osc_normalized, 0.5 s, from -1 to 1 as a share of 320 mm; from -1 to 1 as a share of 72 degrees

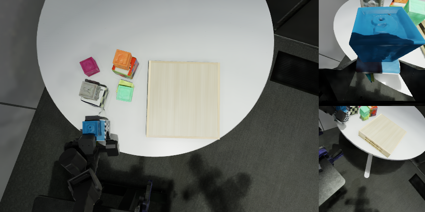R 323 270 59, 67 26 -70, 36 -93 0, 86. Camera 416 48 942, 10 3 -99, 32 -95 0

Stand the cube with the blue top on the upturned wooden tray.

[0.000, 0.000, 0.000, -0.001, 0.000, -0.005, -0.17]
